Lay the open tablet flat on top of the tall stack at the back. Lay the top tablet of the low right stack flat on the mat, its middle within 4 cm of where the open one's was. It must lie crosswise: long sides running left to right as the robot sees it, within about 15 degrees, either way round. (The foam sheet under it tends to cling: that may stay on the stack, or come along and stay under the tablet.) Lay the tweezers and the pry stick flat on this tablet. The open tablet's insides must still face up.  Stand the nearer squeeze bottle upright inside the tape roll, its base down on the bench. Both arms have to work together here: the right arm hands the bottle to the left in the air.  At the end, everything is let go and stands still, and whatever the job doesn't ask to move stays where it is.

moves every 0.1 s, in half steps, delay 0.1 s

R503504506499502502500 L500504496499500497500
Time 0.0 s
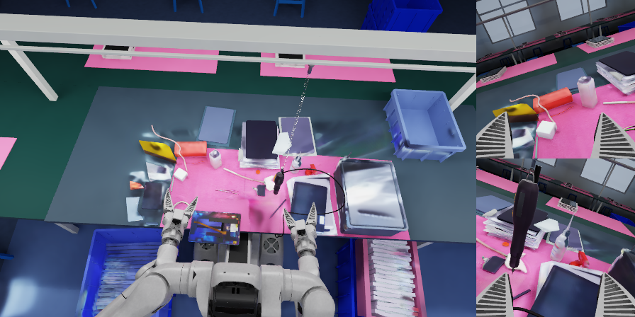C560 R570801368508539592592463508119e538765208 L442797377509534594595525482119e381738237

R505508512496502503500 L502508492498500492500
R510514524494506506500 L505518480495500484494
R516518537492508507500 L506524473495500476494e535492442
R521522548491510509492 L506534464493500468490e546490430
R525522558490512510492 L499534461492500466493
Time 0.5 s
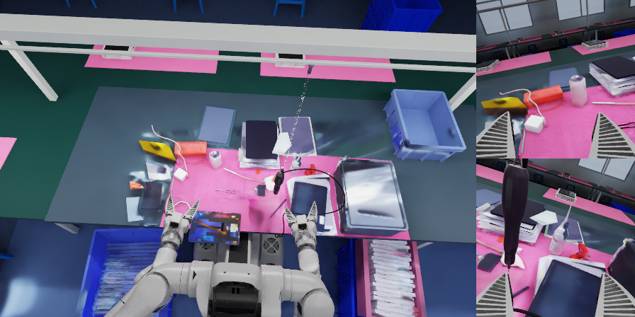C560 R573806373510545589594468506117e539775216 L444800373515535593597511480111e384736231

R526524560489512512491 L501538457491500463490
R525522562489512512495 L504538456490500465493e545488447
R527524563490512510493 L506538457490500465490e553498447
R527522563490512510495 L500536459493498464493
R525524562487512511493 L500536459493498464489
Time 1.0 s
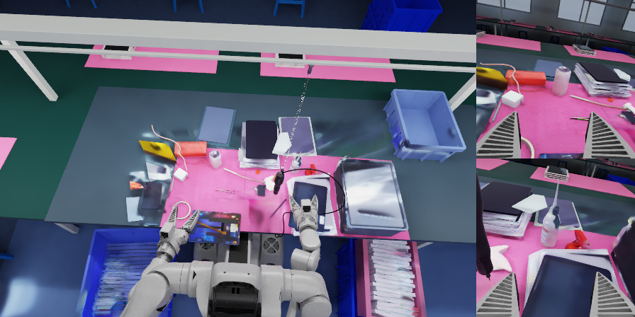C560 R580816388514558580598479498101e543797248 L448809361530534589594473479092e395733218

R527524563487512511495 L503536458492498466492e537504470
R518528567487514516493e419500654 L506536457492500466490e543510469
R516530571486514517495e429488655 L505538459491500463494
R511530575488514518493e457482648 L506540460491500463490
R512524573491512516495 L508536461492500466493e524520486
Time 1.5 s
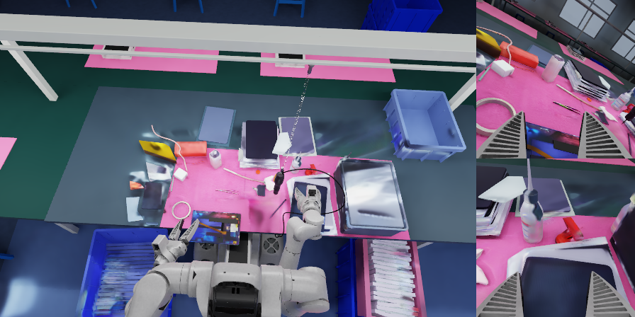C560 R588824400517569571599487490089e535800277 L451817351540530587581445481076e401734214

R516520557490510513494 L508534461492502466490e528524486
R514516549490508510500e484470590 L506538460491500463493
R507510536494506506500 L506538460491500463489
R501502528498504503500 L509538459491502463492
R502502513 L514538459492502466490e512536502
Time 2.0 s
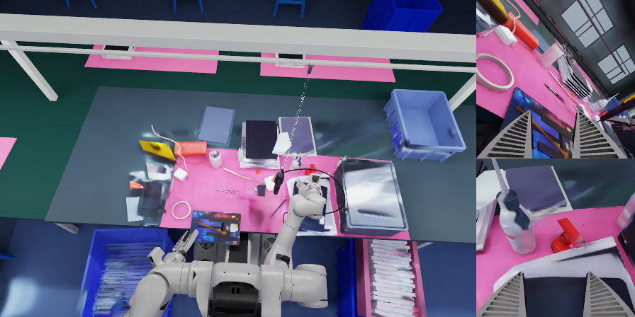C560 R592830411516575564598494483082e531794299 L453825340549521584558420486057e404739213

R503500504e482486513 L514538459492502466493e515540502
Re479486509 L510536462491500463490
R496498503 L510538462491502463493
L512538463493502464490
R504498500 L511534467492502466493e500548521
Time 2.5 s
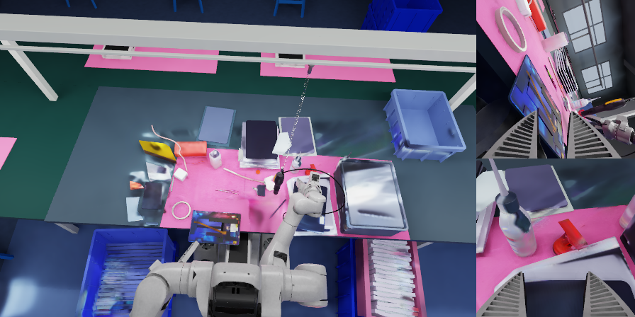C560 R591830412515576563598495482082e528792302 L456833329556510582529405491040e404748216

R504498500 L505520482496502479500
L505520496496502479500
L507526499494502474500
L505522503497502480500
L503514511498502487495
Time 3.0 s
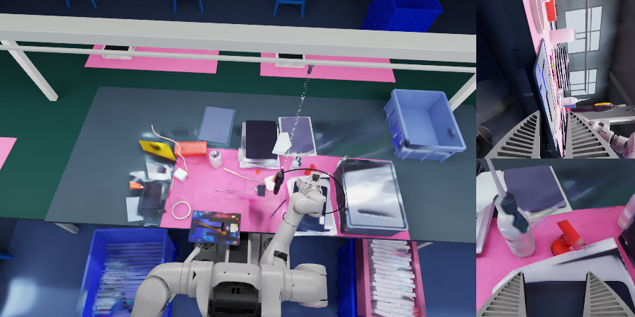C560 R592830412516576563598495482082e528792302 L458840325559501581507400496035e403758221

L504512514497502489495
L504510514499502490500
L503508511500502491500
Re492494502 L501506510499502493500
Re492494502 L500504509
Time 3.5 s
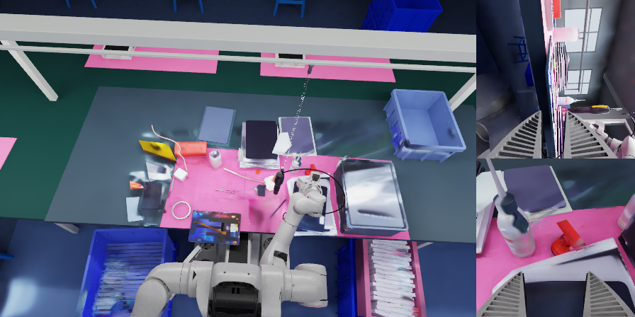C560 R592830412516576563598494482082e528792302 L459843328560498580499400498030e402764226

R496500500 L501504510498500495500
R500500500 L501504510498500495500
L501502507
hold
hold
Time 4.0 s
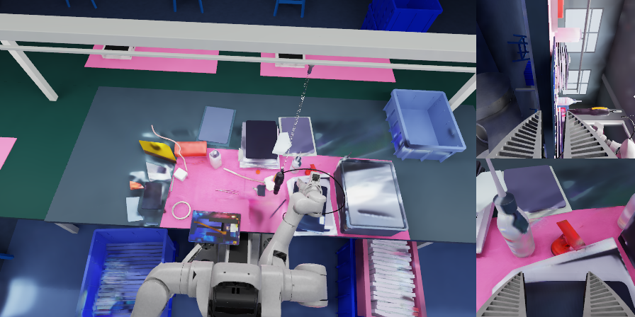C560 R592830412516576563598495482082e527791302 L459844330560497580497400499030e402766228

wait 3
R501504498
R501508498
R497510501
R496510500
R496512500
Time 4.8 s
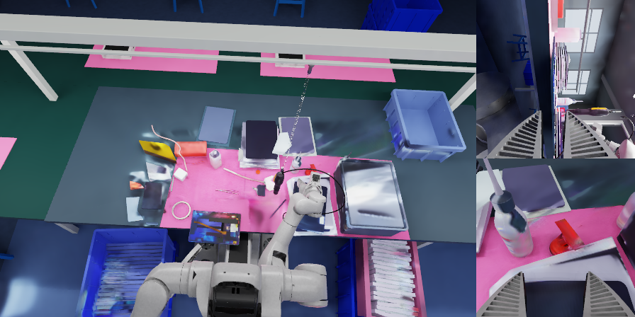C560 R593831412517576563598494481082e527791302 L459844330560496580496400499030e402766228

R497510498e511508492
R497512498e512510491
R497512498
R494512499
R493514501
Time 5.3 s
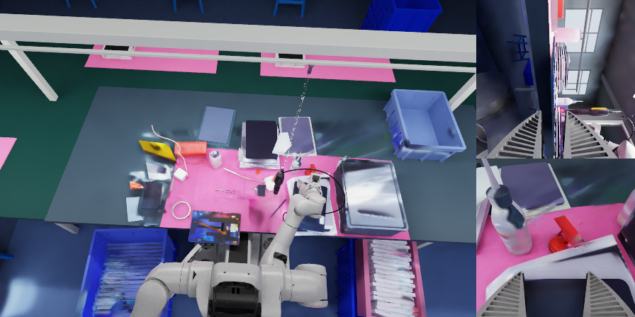C560 R593833412517576563598494481082e528792301 L459844330560496580496400499030e402766228

R494512499
R500500500
R500500500500500500500
hold
hold
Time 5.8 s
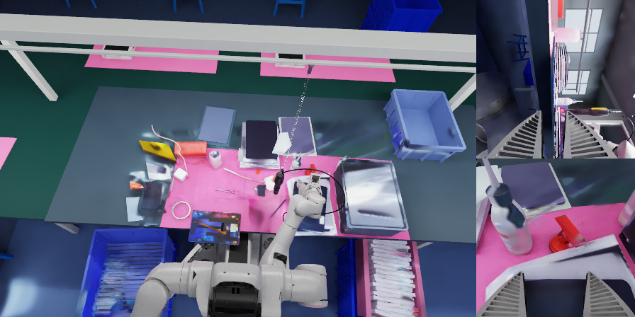C560 R593834413517575564598494481082e528792301 L459844330560496580496400499030e402766228

R496502500
R494500506
R493500512
R494502519
R494502524
R500500500
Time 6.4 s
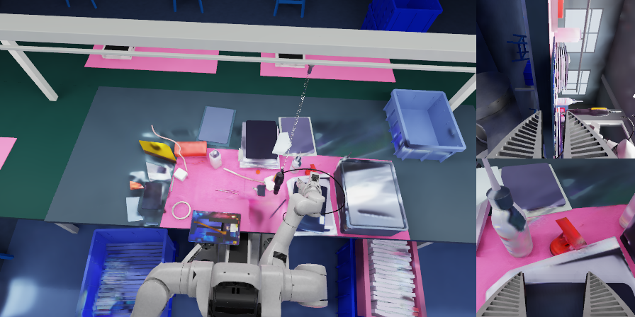C560 R593834415517575563598493481082e528792301 L459844330560496580496400499030e402766228

R500500500
R508502498
R504502500
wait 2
R502498501
R502496501
R503494502
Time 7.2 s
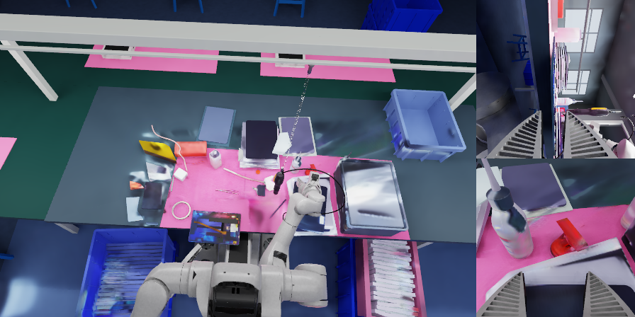C560 R593834415516575564598494482082e528792302 L459844330560496580496400499030e402766228

R504490505497502501500
R506494510
R505498519
R504508514
R499512511
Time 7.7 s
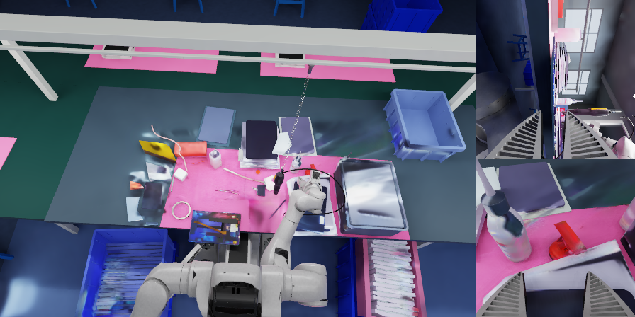C560 R594834416517576562598494481082e529791305 L459844330560496580496400499030e402766228

R497514505
R498514503
R497510496e508510486
R496504491e514514483
R502502485500498500500
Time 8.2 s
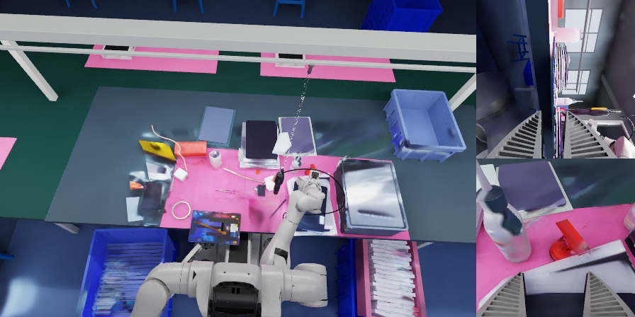C560 R594836417516576563598494481082e529792304 L459844330560496580496400499030e402766228

R501502487
R498502487
R497504485500496500500
R497504485
R500504484
